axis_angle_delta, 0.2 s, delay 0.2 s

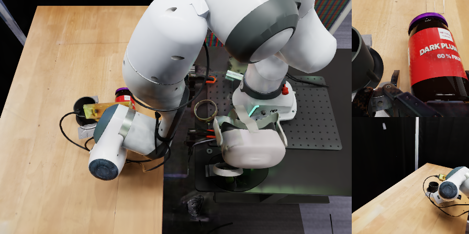R 446 91 35, 10 -76 -64, -99 -14 1, 87. Camera 232 507 860, 4 -45 -89, -100 -7 0

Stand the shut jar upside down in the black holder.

position: -0.2 0.2 -0.3; rotation: -0.88 -0.31 0.35 2.5; gripper: 8.7
